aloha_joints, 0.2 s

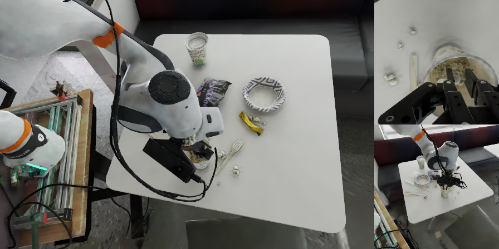R joints 3 23 -15 -126 13 148 -68, 536 -130 96, 0 1 -100, -70 72 1, 21. Camera 587 -370 733, -8 47 -88, 97 -14 -17
[0.044, 0.398, -0.269, -2.203, 0.233, 2.591, -1.191, 0.24]

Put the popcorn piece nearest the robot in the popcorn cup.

[0.045, 0.397, -0.269, -2.204, 0.232, 2.591, -1.191, 0.24]
